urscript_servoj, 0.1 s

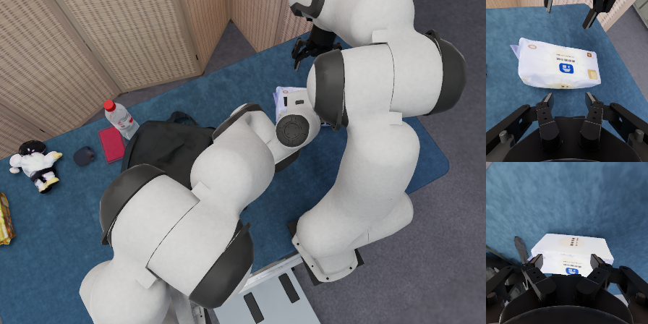R joints -3 20 -22 -114 16 110 -55, 475 -420 151, -28 27 -92, -41 -90 -14, 85. L joints -67 23 7 -128 15 183 -102, 312 -342 151, 29 -46 -84, -39 -86 34, 56. Camera 26 0 1036, 26 -11 -96, -38 -92 0
servoj([-0.0448, 0.3464, -0.3813, -1.9948, 0.2744, 1.9132, -0.9646]) # right
rq_move(1) # right
servoj([-1.1764, 0.3947, 0.1227, -2.2294, 0.2550, 3.2016, -1.7789]) # left
rq_move(87) # left

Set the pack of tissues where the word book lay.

servoj([-0.0499, 0.3972, -0.3709, -2.0146, 0.2985, 1.9777, -0.9862]) # right
servoj([-1.1989, 0.4720, 0.1487, -2.2135, 0.2532, 3.2632, -1.7896]) # left
rq_move(210) # left
